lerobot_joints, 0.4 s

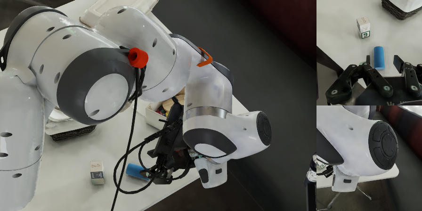R joints -36 26 -24 -128 49 110 18, 317 -282 63, 30 64 -70, 91 -42 0, 56. Camera -386 -210 1163, 62 -8 -78, -13 -99 0
{"j1.pos": -36.2, "j2.pos": 26.2, "j3.pos": -24.0, "j4.pos": -127.9, "j5.pos": 48.9, "j6.pos": 109.8, "j7.pos": 18.5, "grip.pos": 63}

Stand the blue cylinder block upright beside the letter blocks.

{"j1.pos": -36.2, "j2.pos": 27.7, "j3.pos": -23.2, "j4.pos": -128.2, "j5.pos": 50.7, "j6.pos": 111.4, "j7.pos": 17.5, "grip.pos": 63}
